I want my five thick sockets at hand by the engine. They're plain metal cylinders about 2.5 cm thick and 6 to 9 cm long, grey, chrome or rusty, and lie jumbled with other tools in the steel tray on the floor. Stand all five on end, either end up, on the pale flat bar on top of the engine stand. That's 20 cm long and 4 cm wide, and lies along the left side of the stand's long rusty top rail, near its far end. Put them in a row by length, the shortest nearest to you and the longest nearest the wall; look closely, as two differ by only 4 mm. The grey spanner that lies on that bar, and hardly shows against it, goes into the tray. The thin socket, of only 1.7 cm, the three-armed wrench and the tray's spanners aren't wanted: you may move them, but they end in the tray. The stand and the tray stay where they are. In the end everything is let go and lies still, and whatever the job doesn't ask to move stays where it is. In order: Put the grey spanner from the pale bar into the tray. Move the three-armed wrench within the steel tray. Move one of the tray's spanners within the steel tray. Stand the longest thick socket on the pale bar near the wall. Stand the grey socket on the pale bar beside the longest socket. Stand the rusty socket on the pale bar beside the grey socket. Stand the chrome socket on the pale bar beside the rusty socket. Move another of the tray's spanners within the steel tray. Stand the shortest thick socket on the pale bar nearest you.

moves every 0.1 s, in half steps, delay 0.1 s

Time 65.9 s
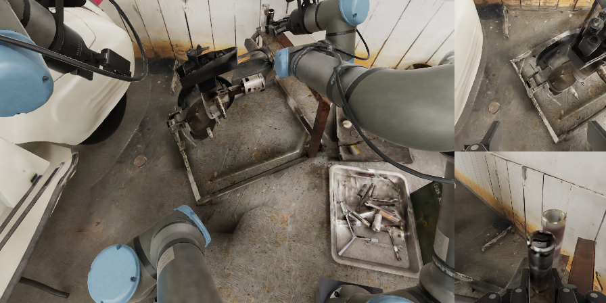C560 R530622453442550565575500567024 L432582353509589545599498486088

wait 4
R498502500
R498504500
R498506500
R498508500
R498508500
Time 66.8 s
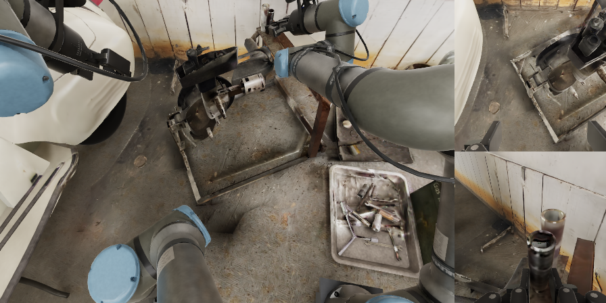C560 R530623453442550565575500567024 L432582353509589545599498486088

R498508500
R498506500
R498506500
R498504500
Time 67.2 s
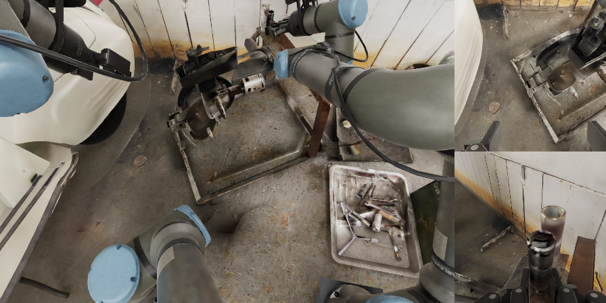C560 R530624453442550565575500567024 L432582353509589545599498486088

R498504500
R498504498
R500504498
R500504500
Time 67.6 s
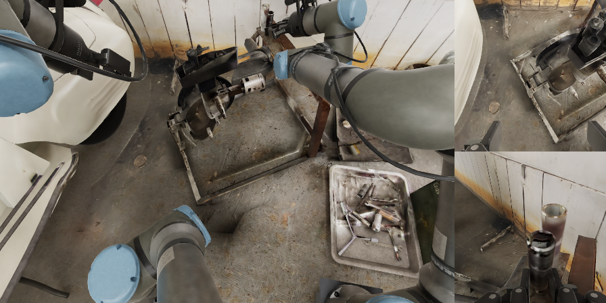C560 R529624453442550565575500567024 L432582353509589545599498486088

hold
R500502500
R500502500
hold
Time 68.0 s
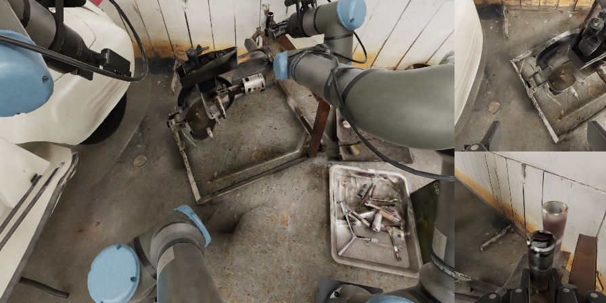C560 R529625453442550565575500567024 L432582353509589545599498486088

R500504500
hold
R500504500
R500506500
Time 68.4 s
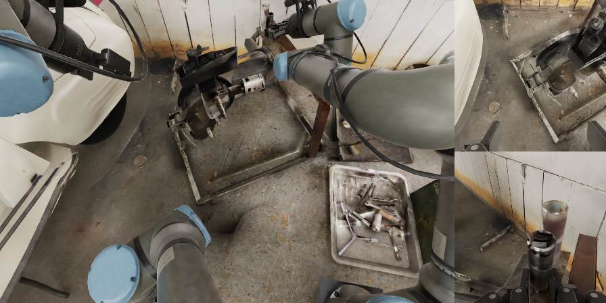C560 R529625453442550565575500567024 L432582353509589545599498486088

R500506500
R500500500
hold
hold
R500498500
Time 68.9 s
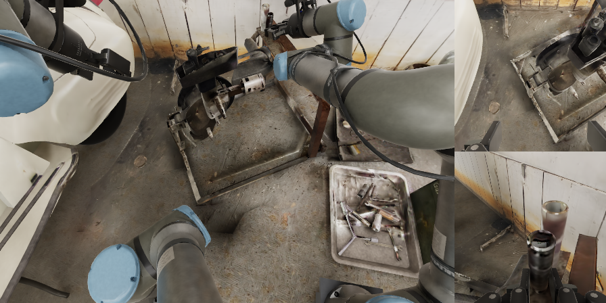C560 R529625453442549565575500567024 L432582353509589545599498486088

hold
R500498500500500500517
R500498498500500500517
R500498498500500500517
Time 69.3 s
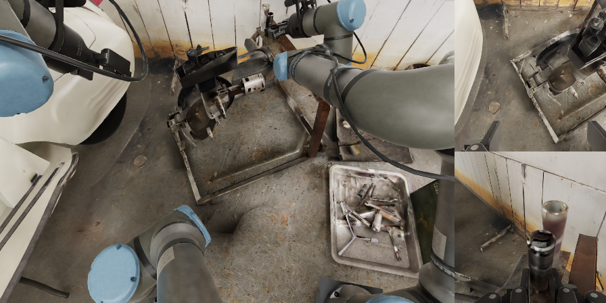C560 R529625453442550565575500567027 L432582353509589545599498486088

R500498500500500500510
R500496500
R500496500
hold
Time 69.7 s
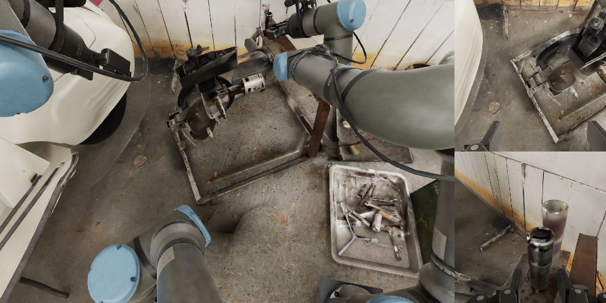C560 R529625453442550565575500567041 L432582353509589545599498486088

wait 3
R512498495500500498500
R549496480497502492500
R601496452492504481500
R652498420486506471500
R685500381479506465500
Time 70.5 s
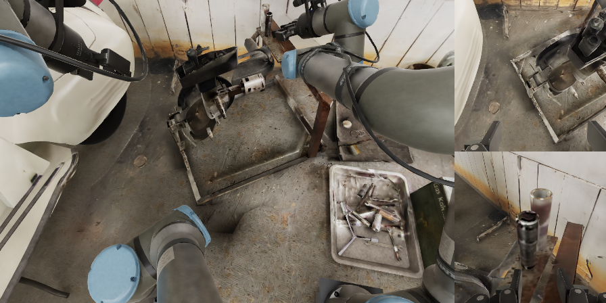C560 R540625448447556564575497566041 L432582353509589545599498486088

R706508340475504462500
R715518295471502460500
R708528257467498462500
R628520336476498478500
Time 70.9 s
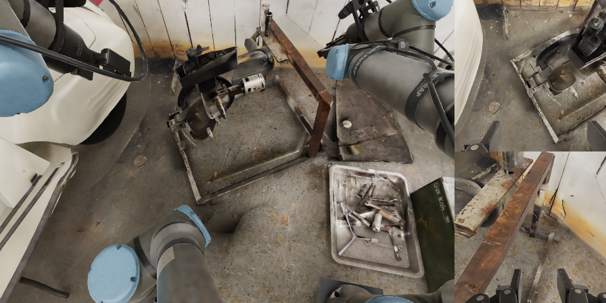C560 R577627417464576554575489565041 L432582353509589545599498486088

R613524321476494480500
R610538287470492478500
R598532312475494482500
R574532320477494488500
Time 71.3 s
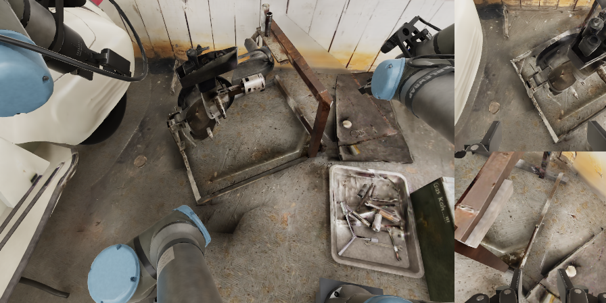C560 R600632380475589538571490570041 L432582353509589545599498486088

R564540311475492490500
R570548262469488488500
R542538320475490492500
R523524386486494495500
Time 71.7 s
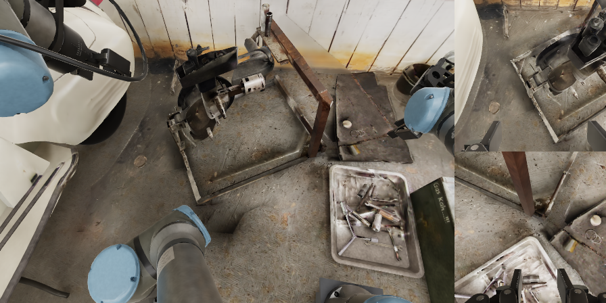C560 R611639344479595522567497574041 L432582353509589545599498486088

R510512449494498498500
R503504488
hold
hold
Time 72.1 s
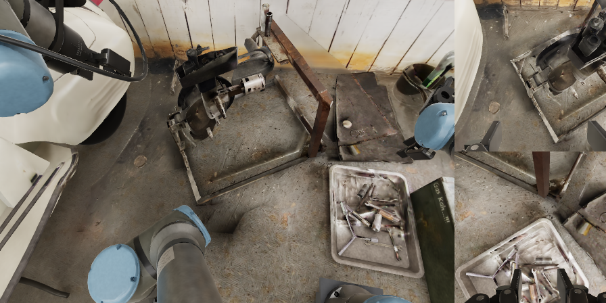C560 R613641334480596517565500576041 L432582353509589545599498486088

hold
R506518502496500498500
R520562504489500491500
R540626505480498479500
R556684496472498470500
R566720477467496462500
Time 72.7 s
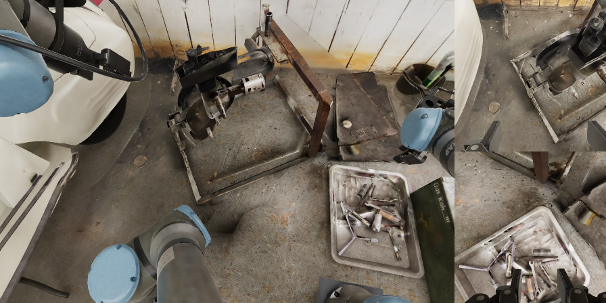C560 R618655335488599509565501576041 L432582353509589545599498486088

R573734452463494457500
R573730428462490453500
R571706412462488451500
R567672403466486454500
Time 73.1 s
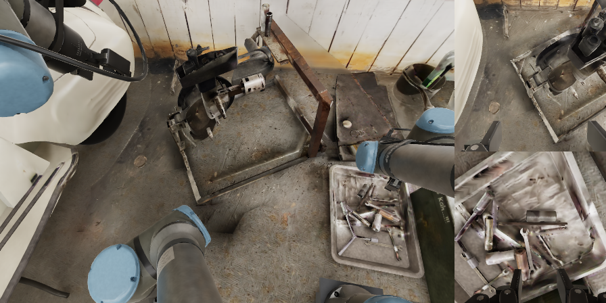C560 R631697326515598487562501579041 L432582353509589545599498486088

R557630407473486460500
R544590420480488469500
R528552448486492479500
R512522477493498490500
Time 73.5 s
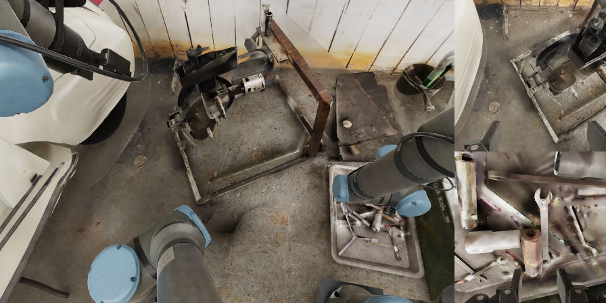C560 R641719310539588474555500583041 L432582353509589545599498486088

R504506496
hold
hold
hold
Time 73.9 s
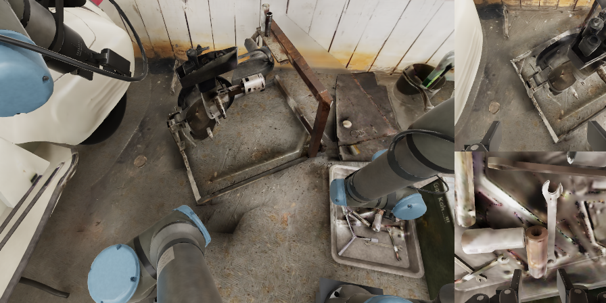C560 R642721309542586472555500584041 L432582353509589545599498486088

hold
R498512500500496500500
R496534500500492500500
R494544500500490498500
R496530500
R498510500
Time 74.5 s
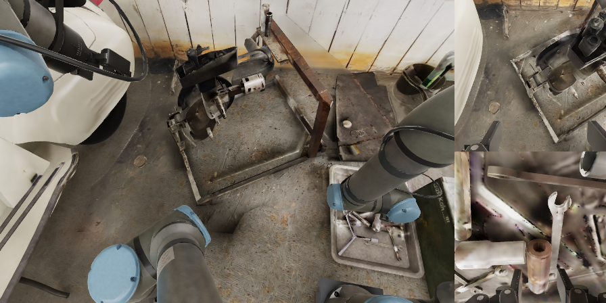C560 R641726309543586474552500586041 L432582353509589545599498486088

hold
hold
hold
R500498500500500500460
R500498500500500500460
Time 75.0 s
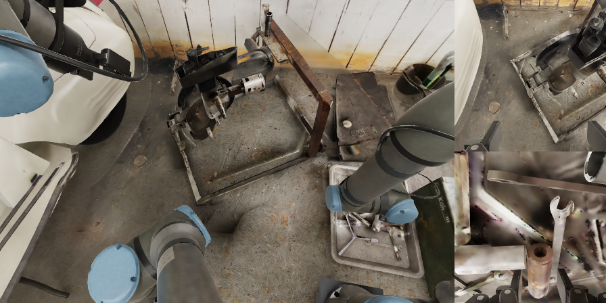C560 R641727309544586474551500586040 L432582353509589545599498486088

R500498500500500500461
R500500500500500500475
R500500500500500500475
R500500500500500500475
R500486504
R501474508
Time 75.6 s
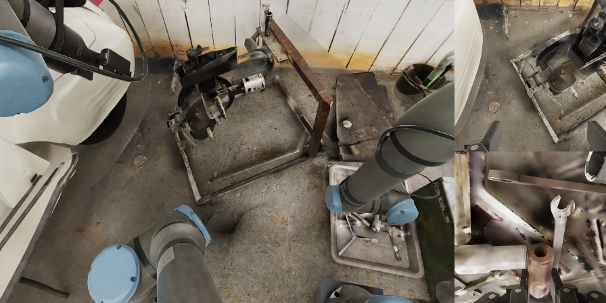C560 R641727309544586474551500586025 L432582353509589545599498486088

R501456508
R498450506
R489440509504502502490
R479438516508502505490
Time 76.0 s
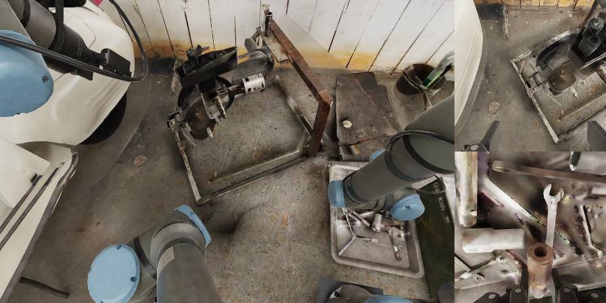C560 R641719310544586474551500586025 L432582353509589545599498486088

R456426531515506511490
R443418542519506513490
R430410552523508514490
R432408551525508514490
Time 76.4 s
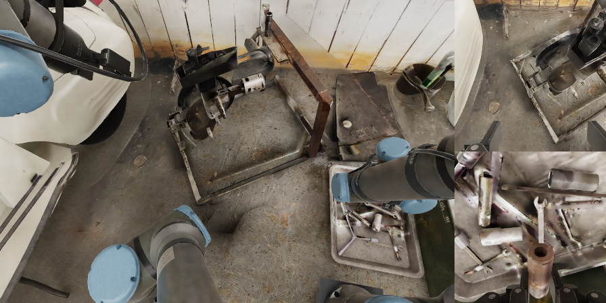C560 R633705316538591481554495584025 L432582353509589545599498486088

R430406552525510516490
R432406551523510516490
R430408552523508516490
R430408554523508514490
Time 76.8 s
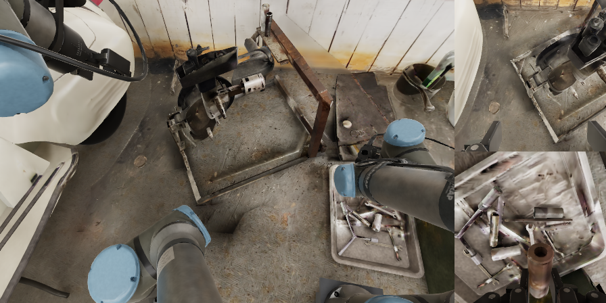C560 R620688325528596494560488579025 L432582353509589545599498486088

R430408552523508514490
R430406554523508514490
R432406551523508516490
R430404554525508516490
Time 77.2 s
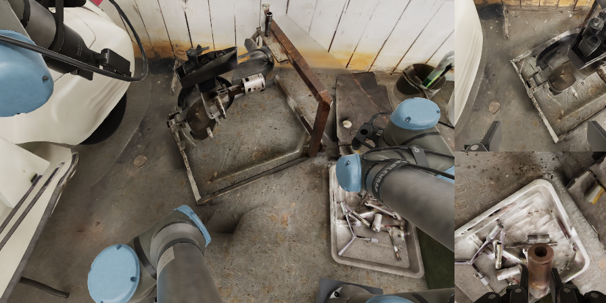C560 R608672334519598507565483574025 L432582353509589545599498486088

R430404554525510516490
R430406552523508514490
R432406551523508514490
R430406552523508516490
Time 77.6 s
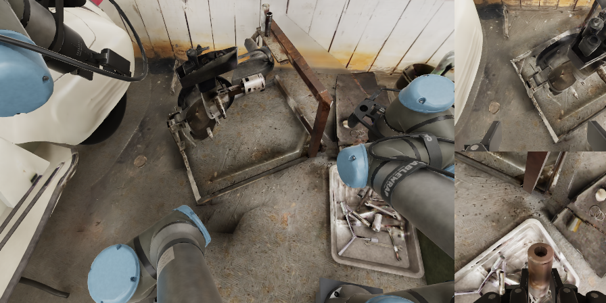C560 R595654344510597521570478568025 L432582353509589545599498486088

R430406552523510516490
R430404554523510516490
R430404554523508514490
R430404552525508516490
